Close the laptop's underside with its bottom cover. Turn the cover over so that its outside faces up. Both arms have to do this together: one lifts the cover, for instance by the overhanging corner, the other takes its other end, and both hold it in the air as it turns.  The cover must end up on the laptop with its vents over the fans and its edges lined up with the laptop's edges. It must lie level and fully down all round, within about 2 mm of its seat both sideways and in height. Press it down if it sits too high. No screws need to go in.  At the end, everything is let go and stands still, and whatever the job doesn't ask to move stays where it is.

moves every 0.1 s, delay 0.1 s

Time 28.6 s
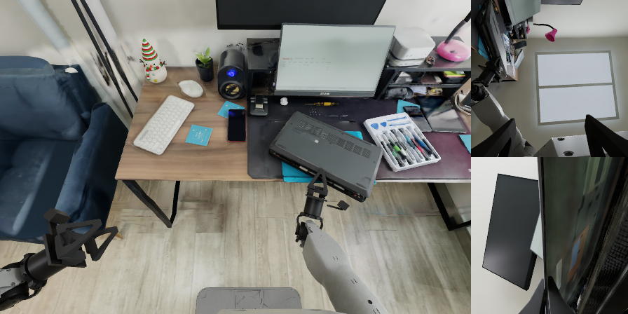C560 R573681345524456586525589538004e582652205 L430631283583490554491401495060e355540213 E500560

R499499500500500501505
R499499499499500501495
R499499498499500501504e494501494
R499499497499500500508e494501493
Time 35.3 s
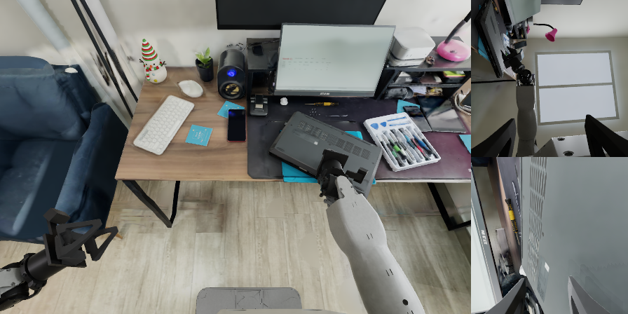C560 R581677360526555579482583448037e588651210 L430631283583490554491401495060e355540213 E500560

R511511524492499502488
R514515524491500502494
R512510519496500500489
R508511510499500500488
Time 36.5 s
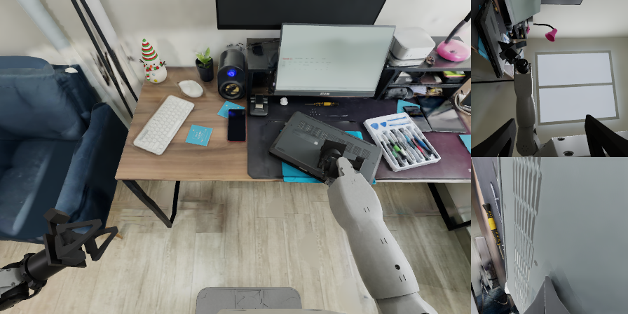C560 R584686371523563574481577440000e588651223 L430631283583490554491401495060e355540213 E500560

R501508497
R501509496
R501508496
R501508496
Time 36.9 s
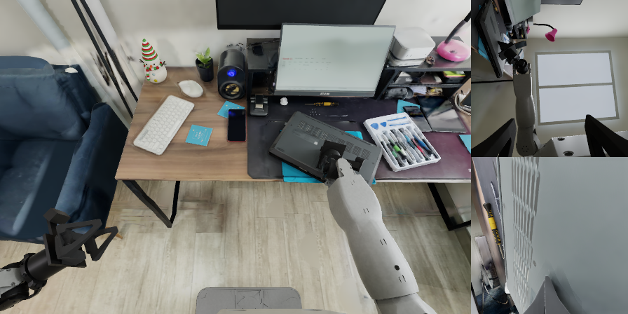C560 R584687371523562574481578440000e587651223 L430631283583490554491401495060e355540213 E500560

R501508497
R500507497
R501507497
R501504498
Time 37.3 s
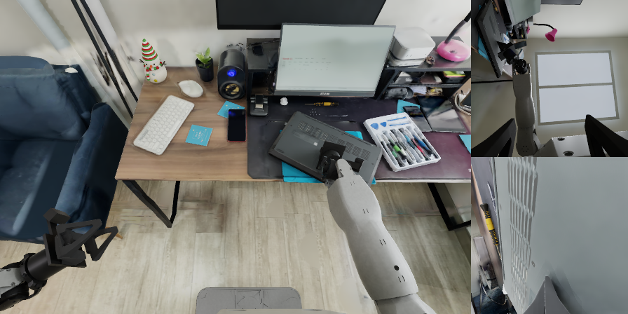C560 R584688370523563574481578440000e587651223 L430631283583490554491401495060e355540213 E500560

R501504498
R501504498
R500504498
R500503498
R500503498
R500503498
R500503498
R500503499
R500503499
R500503499
R500502499
R500502499
R500502499
R500503499
R500502499
R500502499
R500502499
R500502499
R500497499
R500491500
R502476498500500499514
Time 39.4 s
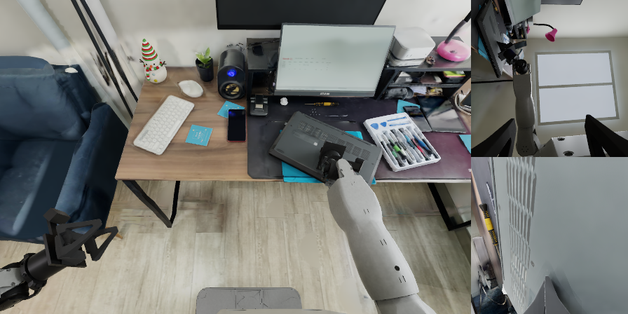C560 R584688370523564573480577439000e588651222 L430631283583490554491401495060e355540213 E500560

R503461499502500499509
R511454487504500499524
R517452478505500498516
R521463471504500497522
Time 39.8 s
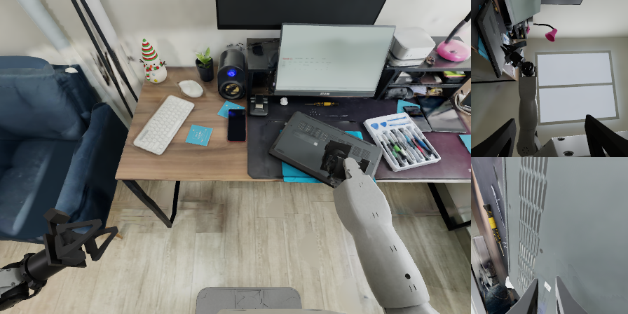C560 R585679364522567571478574436020e591650218 L430631283583490554491401495060e355540213 E500560

R519472472504499497513
R516476474504499498508
R515476474503499499514
R515473475504499498513
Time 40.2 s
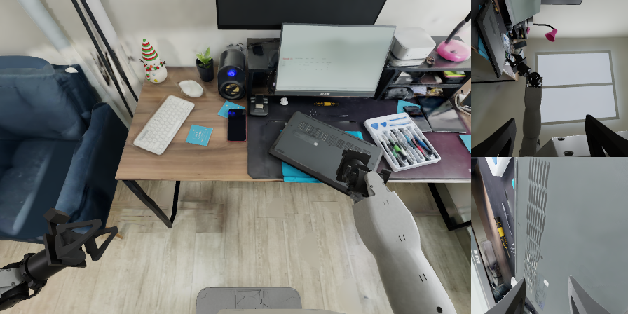C560 R593672350523567570479574436040e599648206 L430631283583490554491401495060e355540213 E500560

R515473478504499498507e525490475
R508480488504499498500e523491486
R509481491504499498511
R509479493505499498511
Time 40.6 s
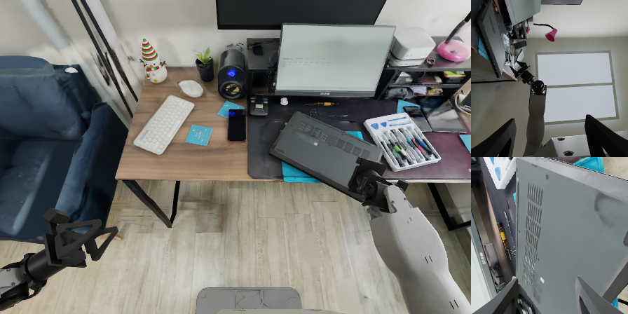C560 R598668340523568570479574436052e606645196 L430631283583490554491401495060e355540213 E500560

R507479491505499499506
R505482493504499498500e519491490
R504483496504499498500e521491495
R506482500504499497500
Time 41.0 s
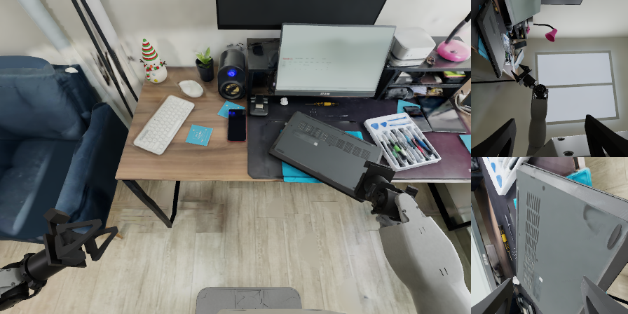C560 R600665335523568570478574436060e610642191 L430631283583490554491401495060e355540213 E500560

R504484503505499498500
R502485503505499499500
R501485502504499499500e512495499
R502485501504499499500e515493499
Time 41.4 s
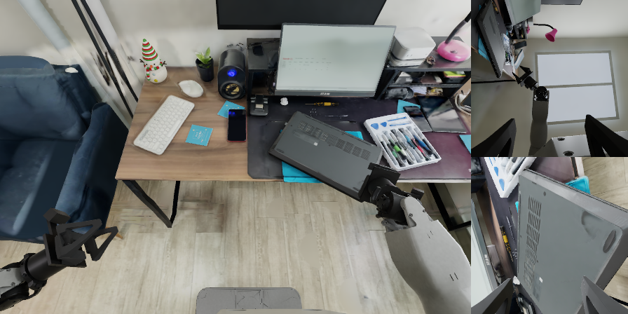C560 R602664332523567570478574436060e614640189 L430631283583490554491401495060e355540213 E500560

R504483502505499498500
R502485503505499498500
R500487505504499498500
R500488507504499498500
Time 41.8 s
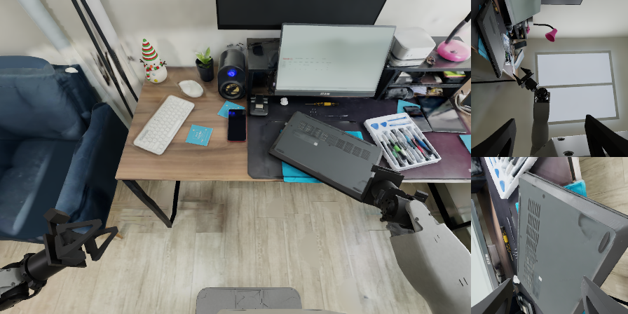C560 R602663330523567570479574436060e617638188 L430631283583490554491401495060e355540213 E500560

R500486509505500499500
R500486509505500499500
R499487508504499499500e504500505
R500490506503499499500
R501493505
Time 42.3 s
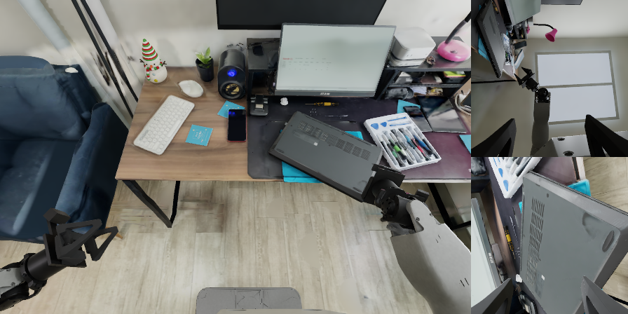C560 R602661331523566572480575437060e618638188 L430631283583490554491401495060e355540213 E500560

R500497503
hold
hold
hold
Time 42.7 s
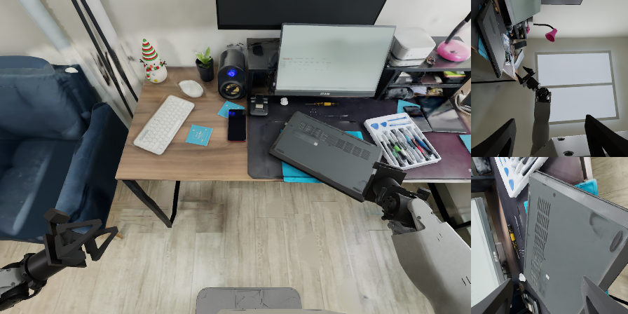C560 R603660332523565573480576438060e618638188 L430631283583490554491401495060e355540213 E500560

hold
hold
hold
hold
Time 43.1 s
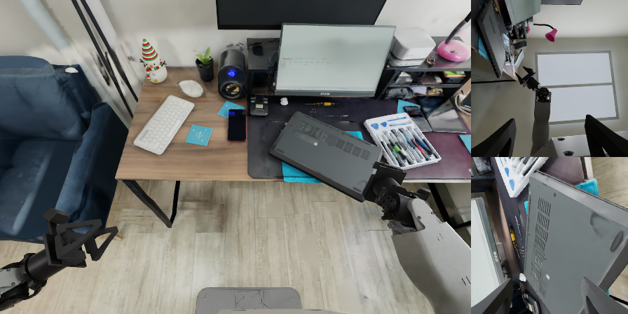C560 R603660332523565573480576439060e618638188 L430631283583490554491401495060e355540213 E500560

hold
hold
hold
hold
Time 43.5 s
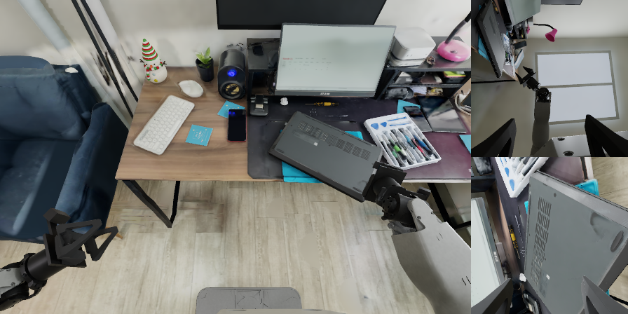C560 R603660332523565573480576439060e618638189 L430631283583490554491401495060e355540213 E500560

hold
hold
hold
